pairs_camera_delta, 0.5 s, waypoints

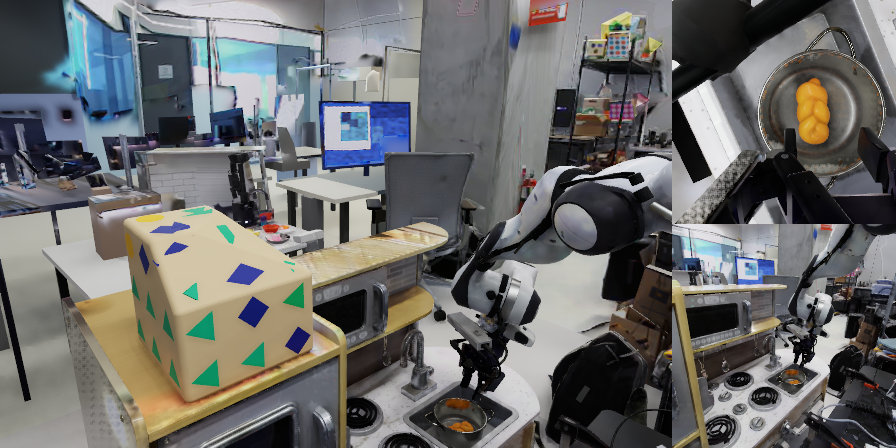R 332 412 1129, -30 93 19, -28 -28 92, 51. Camera 777, 0 -96 -28

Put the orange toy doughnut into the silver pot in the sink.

position x=+6 y=-10 z=-19 rotation rx=-1.2 ry=-1.7 rz=-0.4 grip=-1
